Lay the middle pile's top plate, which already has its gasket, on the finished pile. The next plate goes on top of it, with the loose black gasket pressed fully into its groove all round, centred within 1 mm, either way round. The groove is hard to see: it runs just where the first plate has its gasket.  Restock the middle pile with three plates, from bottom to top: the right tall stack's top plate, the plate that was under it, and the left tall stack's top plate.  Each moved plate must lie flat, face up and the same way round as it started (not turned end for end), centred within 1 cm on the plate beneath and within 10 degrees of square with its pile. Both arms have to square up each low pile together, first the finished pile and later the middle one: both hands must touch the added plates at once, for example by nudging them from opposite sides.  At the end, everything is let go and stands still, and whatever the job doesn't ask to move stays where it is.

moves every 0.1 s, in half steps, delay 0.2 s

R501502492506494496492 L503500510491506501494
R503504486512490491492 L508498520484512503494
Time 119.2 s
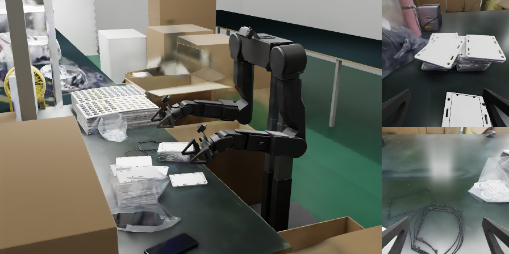C520 R454679761412536468466499594099e563677813 L494676652412534467466504594100e611677683

R499500472521478488475 L519506537470524502483
R496500464531468484479 L527508550454534503486
R492496463534466482468 L530508558453540502479
R494498457533466480479 L527504561452540504486
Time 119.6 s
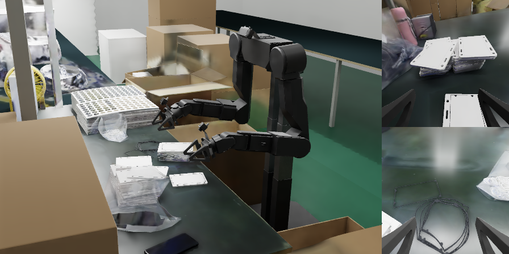C520 R456682757421549464455494589075e558677814 L495676656407525473477518596083e615675680

R498508457533466478468 L527500561449540505479
R497510461535466479479 L528504565454542505486
R495512462538464477471 L528504563454540505480
R494512457539462476483 L528504563452540504487
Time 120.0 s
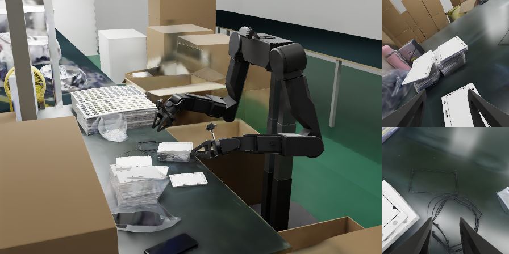C520 R456682747441570460432484572031e541673815 L499677668402516493502551586053e624670670

R491512459539464476485 L529502568454542505486
R493516459539464474494 L529502568454542505493
R496518458540464472500 L529502566453542506500
R495518454540464472500e364400481 L529498568453542506500
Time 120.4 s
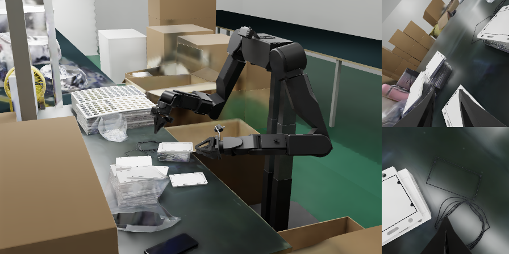C520 R457683737466588468412483544000e520665811 L504678679402514515520578559031e627664659

R501518443537462473500e343358486 L528496565453542506500
R483522481552460485500 L523488566454544509500
R477524505539478486500 L522490563454542509500
R487522500527486489500e449428458 L524492564457542508500
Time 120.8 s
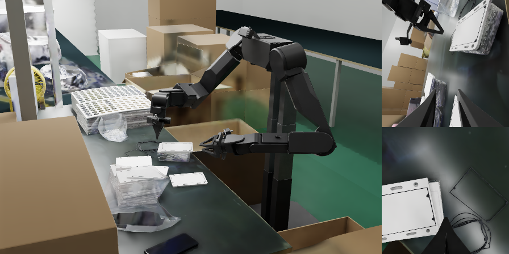C520 R460684723493598484401495512000e496647803 L510680692409521537530593520029e625659649

R505522498514494490500e473456475 L509496558468532506500
R500510500508496501500 L492498550479522505500
L486498538490512505500
Re485472501 L485498531499506504500
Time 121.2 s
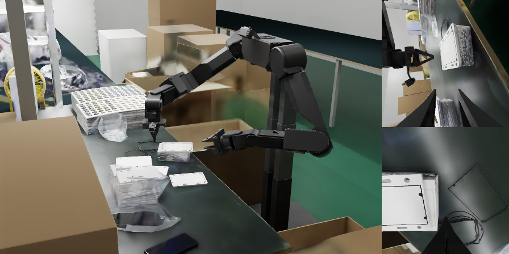C520 R458687724500600500400500503000e485631797 L512681701419531549528595486029e619655642

Re485472501 L490500522
R488498517507498505500 L495500513
R496502511 L500504506
L500502506
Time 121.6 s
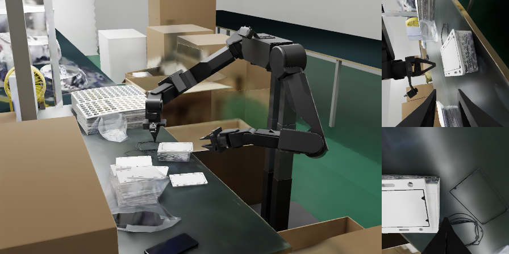C520 R458687722500600500400500502000e483628796 L510681705420531551526595483029e615657642

L500502506
L500502506
R501504503 L500502506
L498500506
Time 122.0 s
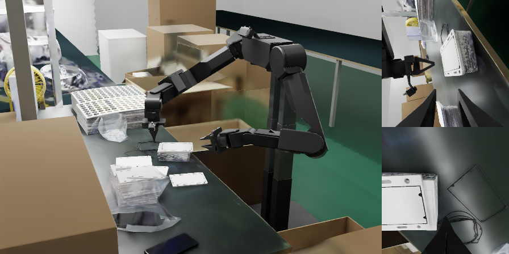C520 R457687723500600500400500503000e483628797 L510681705420532551526595483029e615657643

L499498504
hold
hold
hold
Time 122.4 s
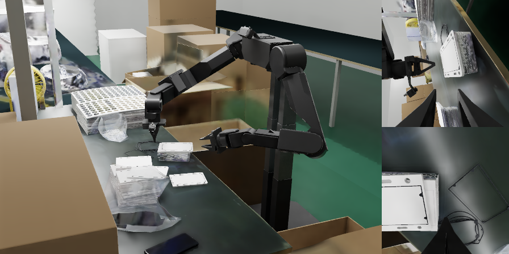C520 R458687723500600500400500502000e483628797 L510681706420531552526595483029e614657643

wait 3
R502506501
R504514501
R505524504
R505528508e490480498
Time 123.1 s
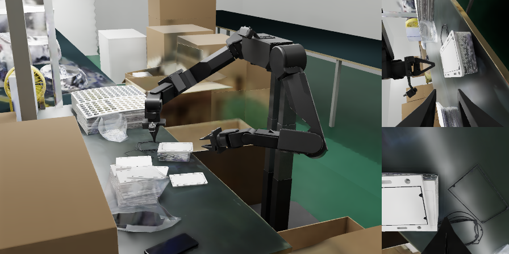C520 R458687723500600499400500502000e483627797 L510681706420531552526595483029e614657643

R507532509e488474498
R498522518508500503500
R495512507
R499516502
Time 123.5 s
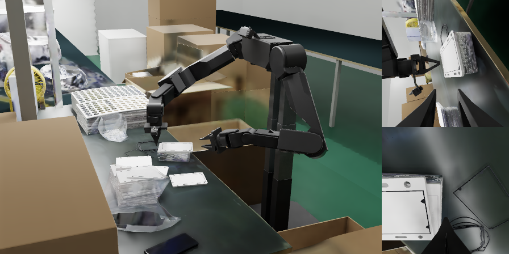C520 R460692724501600500400501502000e481625797 L510681706420531552526595482029e614657643

R499520504e492484493
R501518503e491478490
R495508509505498504500
R492502504
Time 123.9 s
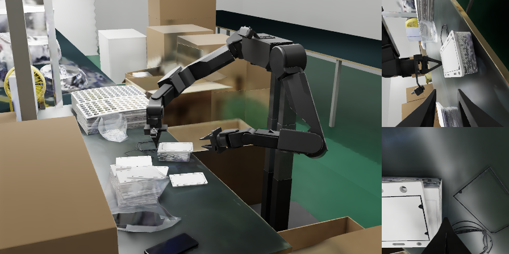C520 R460695724501600499400501503000e481624796 L510681706420532552526595482029e614657643

R497502503
R497502503
R497502501
R497502503
R499502502
hold
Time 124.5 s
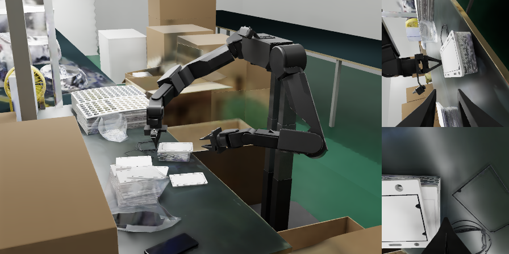C520 R459695724500600499400500502000e480622796 L510681706420532552526595482029e614657643

R499502502500500500540
R499502502500500500540
R500502500500500500540
R503502499501500498533
R503500497501500498520
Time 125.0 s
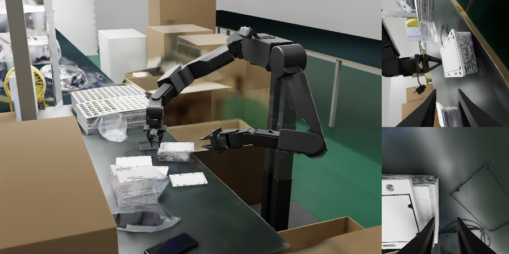C520 R459695724499600500400499503035e480622796 L510681706420532552526595482029e614657643

R504500495498498499509
R505500493
R506500496
R503500497
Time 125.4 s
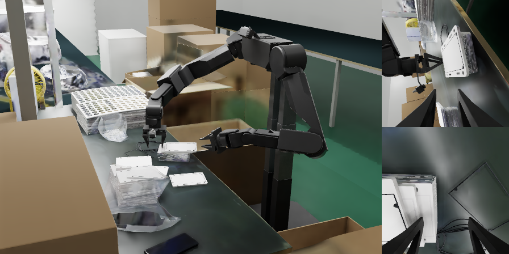C520 R458695725499600500400499503061e480622796 L510681706420532552526595482029e614657643

R501492498500500500495
R496486499500500500495
R479472499497504501481
R463460502495508502484e485460505
R438464512487524508483e488464521
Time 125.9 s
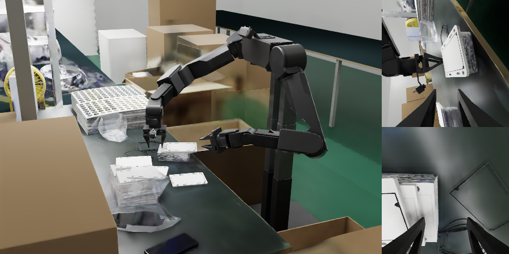C520 R458695725500600500400500503053e480621796 L510681706420532552526595482029e614657643

R418480532484536514491
R428508546481546510489
R435522545479550512494
R441524540477550511494
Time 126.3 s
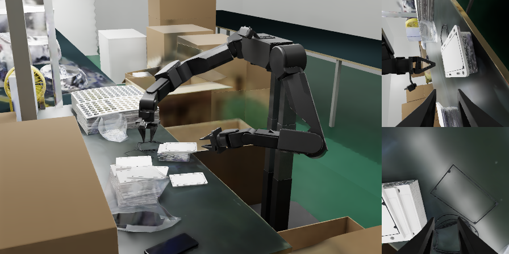C520 R448689725494599489402496521030e479617800 L510681706420532552526595482029e614657643

R442522538476550508500
R442516537475548510500
R442518538478548509500
R457518536485534505500
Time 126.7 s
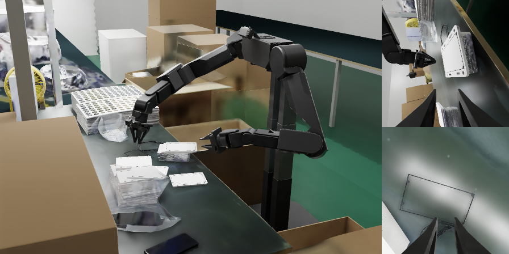C520 R435692731479595475417496555023e482623808 L510681706420532552526595482029e614657643

R468514529490524503500
R482506519495514502500
R493504514
R496504511
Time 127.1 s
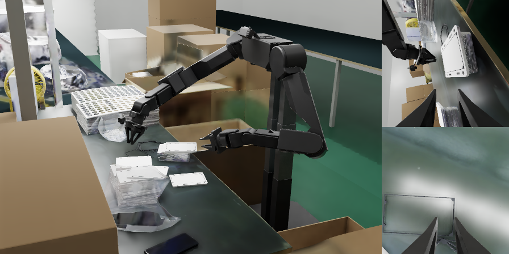C520 R427694734469590470430500572023e484627810 L510681706420532552526595482029e614657643

R496504511
R496502511
R496504511
R497502508
hold
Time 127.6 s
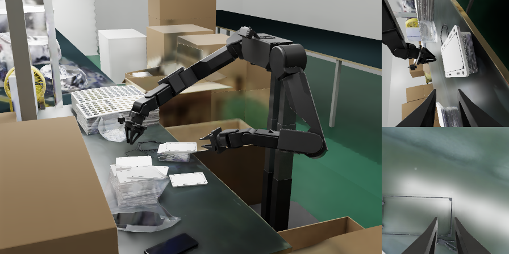C520 R427694735469590470431500573023e484627811 L510681706420532552526595482029e614657643

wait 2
R501512509 L497512503
R503524516500504500500 L494524506500502500500
R505540521 L491548512
R505544515 L487556512501502498500
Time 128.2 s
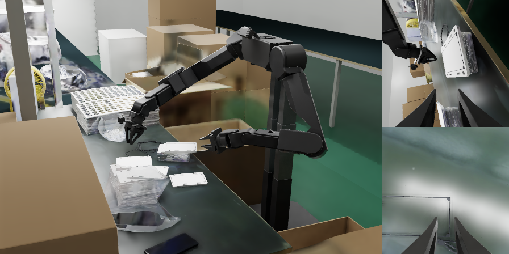C520 R427695736468590470432500573022e485628811 L510682706421531552525595482029e614657643

R503532510 L488546509
R502522501 L487536502
R505520491 L486530503
R505514491 L489520507
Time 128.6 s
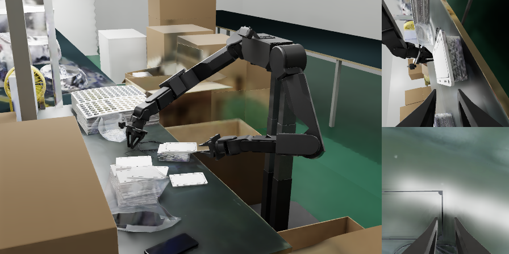C520 R427702741468590472434500575022e486630812 L509690708422531554526595482029e613660646

R509516486 L486512510
R507514479 L482504508
R507512479 L481502510
R509510480 L486502510
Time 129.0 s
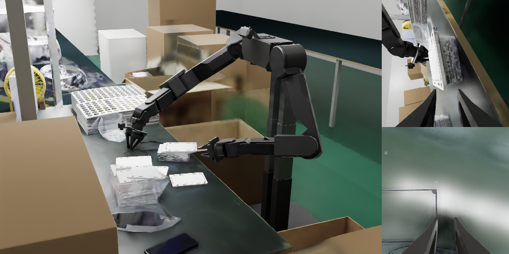C520 R426704742467590472435500576022e486631812 L507693709422531553526595482029e611661647

R511510481 L486506510
R511510481 L481504510
R511512481 L485502507
R511512481 L487502506
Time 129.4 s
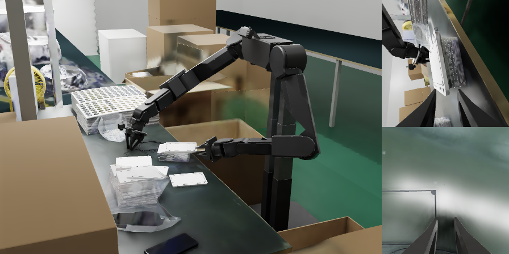C520 R426705742467590472435500576022e486631811 L505693711422531554526595482029e609662648

R511512481 L490504505
R511512481 L490502505
R511512481 L492500504
R511512481 L495502502
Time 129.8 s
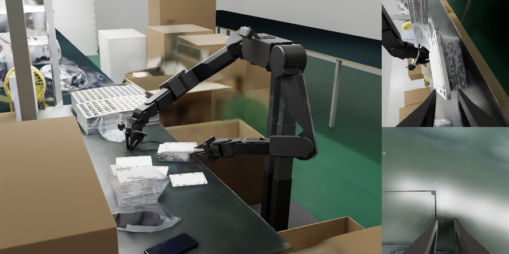C520 R425705742467590472435500576022e486631811 L503694712422531554526595482029e607663649

R511510481 L495502502
R511512481 L495500502
R511512481
R511512481
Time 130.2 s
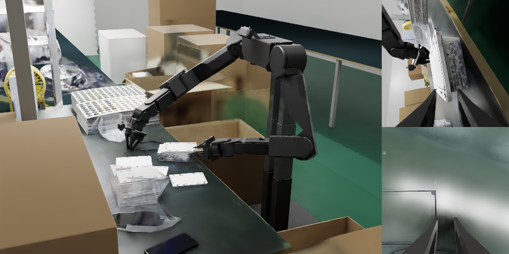C520 R425705742467590472435500576022e486631811 L503694712422531554526595482029e607663650

R511512481
R511512481
R513512481501498498495 L500500500500502500495
R512510479501498498495 L500500500500500500495
R511510481501498498490 L501500498500500500490
R511510483501498498491 L502500501500500500490
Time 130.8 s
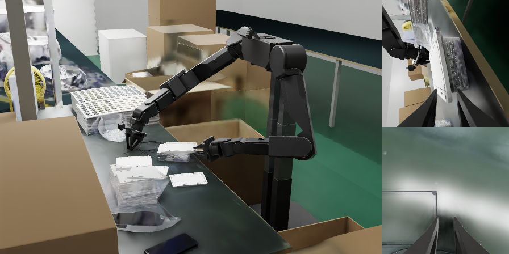C520 R426705742467590471434500575019e486631811 L502694712422531554525595482026e607664650

R510510484501498498492 L501500498500500500490
R509512488503498499495 L502500501500500500492
R510508484500498500495 L501500498500500500494
R509508488 L502500501500500500495
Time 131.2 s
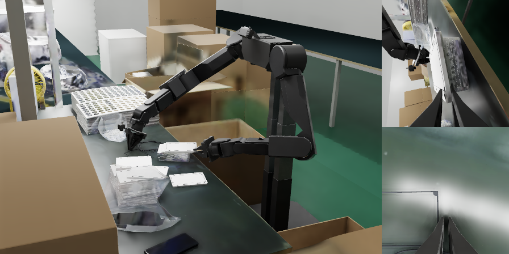C520 R426705741468590472434500575004e486631811 L502694712422531554525595482011e606664650

R512508491 L501500498500500500495
R512506491 L502500501500500500495
R512506491 L501502498500500500505
R512506491
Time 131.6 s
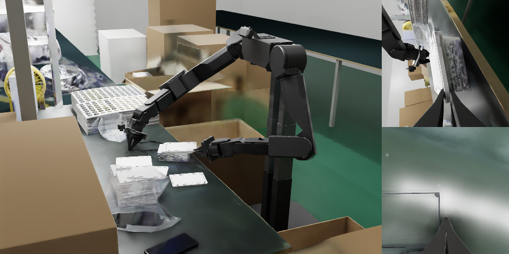C520 R426705741467590471435500576000e486632810 L502694712422531554525595482008e606664650

R512508491
R512506491
R512508491
R510508491
R509508493
R509506493
R512506491
R510502491 L500492500
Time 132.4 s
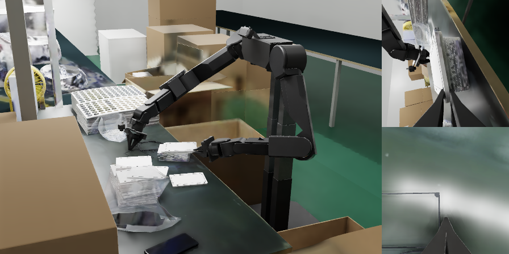C520 R426705741467590472435500576000e486632810 L502694712422531554525595482008e606664650

R509498493 L500482500
R509486493 L496458505
R507474492 L492436504
R503470492 L490414498
R492468499 L489400494502500507500
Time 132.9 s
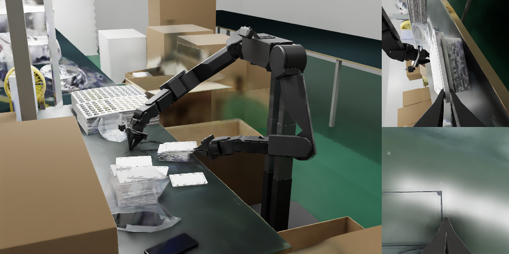C520 R427705740468591472435500576000e486632810 L503692713422533554528594482008e606663649

R487474508 L495418462501496509500
R484478509 L504442436501496509500
R485480507 L509474435497494503505
R485480505 L510486438499494502500
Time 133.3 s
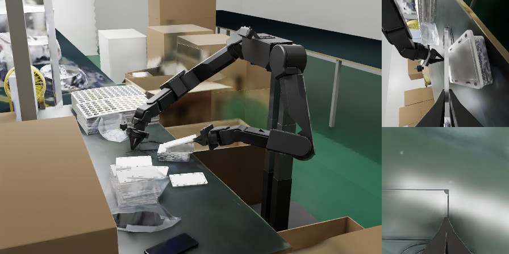C520 R429704739469591472433501575000e487632811 L502680710422532553528595483006e605661646

R485480505 L514486443503496503500
R488484504 L515494423499492502500
R489486500 L516502414498490499500
R494492498 L515510418498490499500
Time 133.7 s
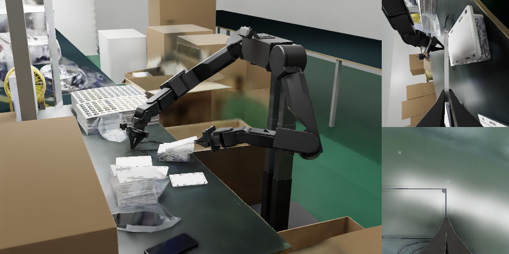C520 R429703739468591472434500575000e486631812 L503677698419531550526595484005e611655640

R498496499 L513510422501492498500
L514512420501492498500
L513512416498490499500
L515516418498490499500
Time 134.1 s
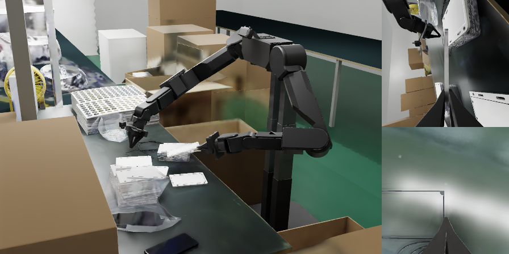C520 R428702739468590471434500575000e486631812 L506679683417531546527595486005e617649635

L514514420498492499500
L511512428501492498500
L509510435498492499500
L508506448498494499500
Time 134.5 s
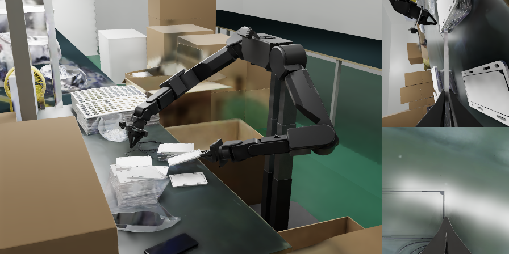C520 R428702739468590471434500575000e486631812 L508682669415531542528595487005e621645633

L507502469
L505504474
L504506478
L504510476500496500500
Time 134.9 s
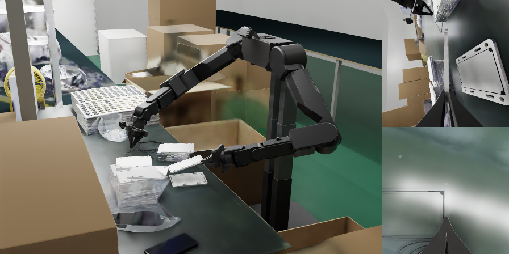C520 R428702739468590471434500575000e486631812 L509684661414532540529595487005e623643631

L504506478
L502504484
L501502485
L500504489
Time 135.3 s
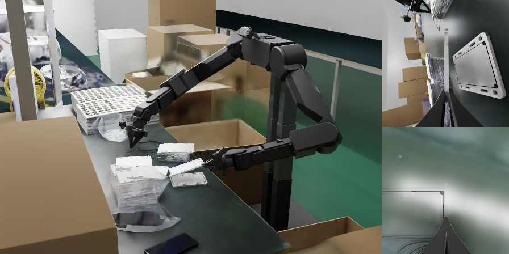C520 R428702739468590471434500575000e486631812 L510687658414532539529595487005e623643631

L498504495
L499504497
hold
L496496505
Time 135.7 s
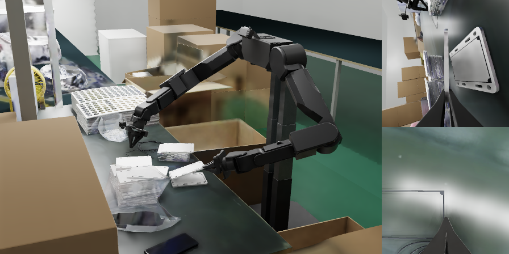C520 R428702739468590471434500575000e486631812 L510689656413533538530595487005e623643631

L497494508
L497494508
L496494505
L497494503
L497496501
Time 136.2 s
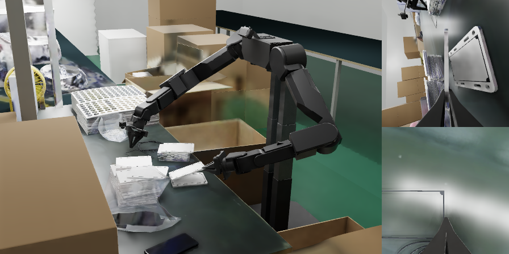C520 R428702739468590471434500575000e486631812 L510689656413532538530595487005e623643632

L498496499
L499496502
hold
hold
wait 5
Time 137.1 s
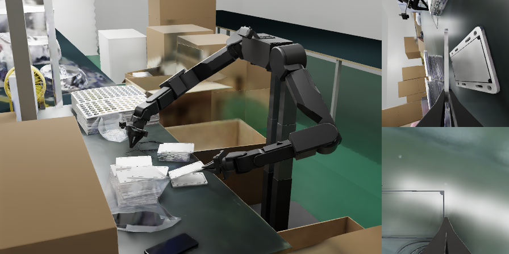C520 R428702739468590471434500575000e486631812 L510689656413532538529595487005e623643632

hold
R500500500500500500506 L503506499
R500500500500500500506 L504514499501498498500
R501500498500500500510 L510530497496498488514
R501502496500500500509 L514542497492500480500
R504502495500500500512 L515540495488502474500
R504502495500500500508 L512538496487502472491
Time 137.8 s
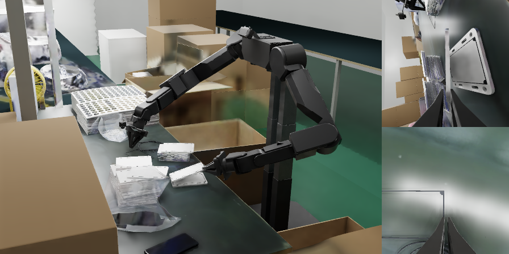C520 R428702739468590472434500575006e486631812 L511691656414535537533594486013e623644632

R505502493500498500505 L503510492488502485495
R505504491500498500505 L500504489490502492500
R505506493 L505514491491504488500
R505508491 L504516489493502489500
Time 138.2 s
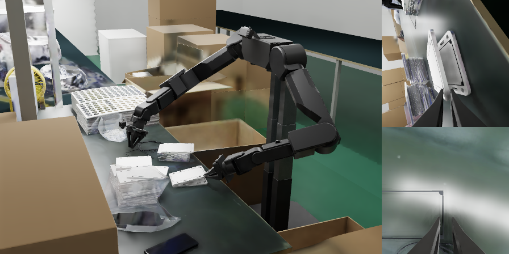C520 R428702740468590472434500575016e486631812 L513698657420550535546587482011e621643631

R504512495 L500506487493502495500
R504518495 L503508486493500495500
R506522496 L505508487495500496500
R506524494 L502504488
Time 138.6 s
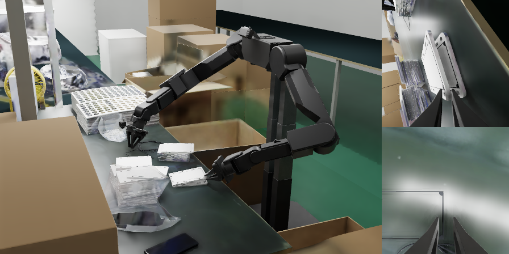C520 R427701740467590471434500575019e486631812 L513700657423554534550584480013e620643630

R510524491 L502504488
R512524490 L502504488
R512522491 L502504488
R513520492 L502504488
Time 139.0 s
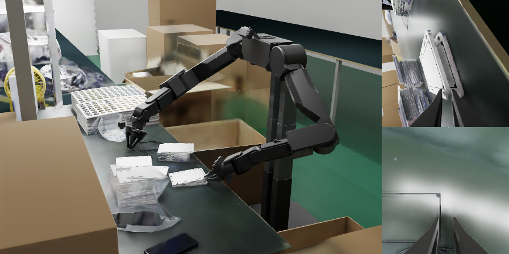C520 R426702740466590471435500576019e486631811 L513700657423555534551584479013e620642630

R513518492 L502502488
R513518492 L502502490
R513518492 L502504494
R511514493 L501504496
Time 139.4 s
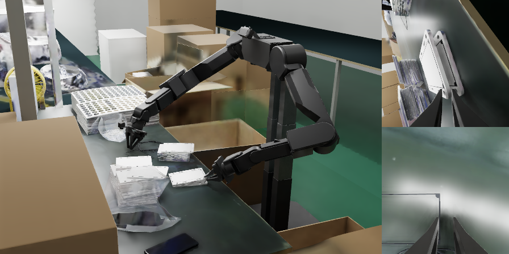C520 R426703740466590471435500576019e486631811 L513700656424555534551583478013e620642630

R505508498
hold
hold
hold
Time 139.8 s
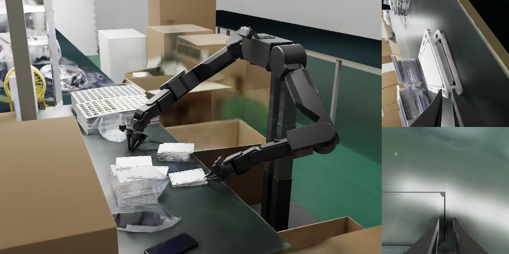C520 R428705739468590472434500575019e486632810 L514701656424556533551583478013e620642629

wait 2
R501500498
R501502498 L500498500
R503504499 L502494501
R503506499 L503492499
R503508499 L511488498
R503508499 L521488495
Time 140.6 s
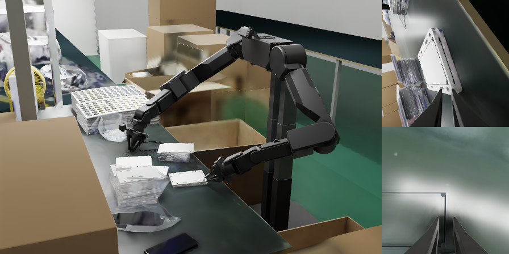C520 R428705739467590471434500575019e486632810 L514701655424556533551583477013e620641629

R503508499 L526486499503500499510
R503508499 L525484501503500499510
R504508499 L515478501503500503506
R504508499 L514482503
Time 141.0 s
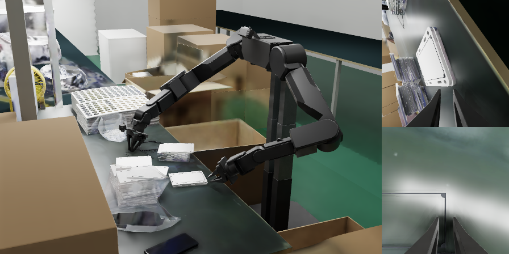C520 R428705738467590471434500575019e487632810 L517700653425557533552582476019e622638627

R504508499 L511488504
R504508501 L511484506504500501506
R504508501 L509482503504500501506
R504508501 L509480503
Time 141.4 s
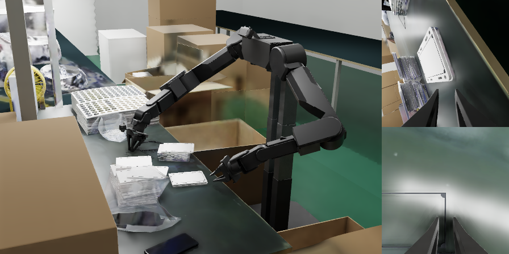C520 R428705738467590471434500575019e487632810 L520698652425557533552582477024e624635626

R504508499 L507484505
R503506499 L504490508
R504508501 L503494510
R502508501 L503496510
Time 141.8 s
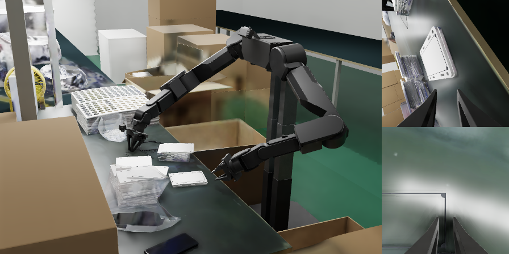C520 R428705738467590471434500575019e487632810 L521696651425557533552582476028e625633626

R502508501 L503494510
R504508501 L503494510
R504508499 L502496507
R504508499 L499496502
R504508499
